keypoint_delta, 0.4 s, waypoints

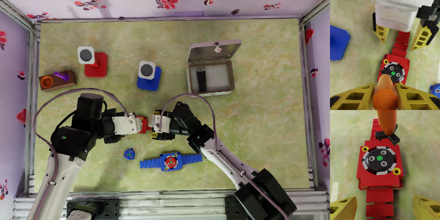R -47 816 18, -82 57 9, 11 0 99, 55. L -122 704 23, 50 85 17, 17 10 -98, 18. Camera 862, 0 100 9, 100 0 0

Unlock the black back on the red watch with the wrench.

R496504495501502505498501496 L503505496503496500510501472
